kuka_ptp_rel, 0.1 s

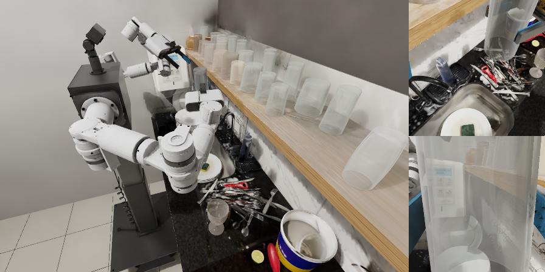R joints 2 44 2 -102 11 -21 79, 443 -98 735, 22 97 11, 97 -23 7, 63. L joints -13 103 -55 -106 -59 111 -52, 387 39 804, 57 -64 -52, -75 -66 0, 94. Camera 180 -932 1083, 25 76 -60, 95 -31 0

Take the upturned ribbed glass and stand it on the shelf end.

R: PTP_REL {A1 1.77, A2 -5.14, A3 -0.73, A4 -0.37, A5 0.16, A6 -3.08, A7 0.25}
R: GRIP(22.1)
L: GRIP(93.7)
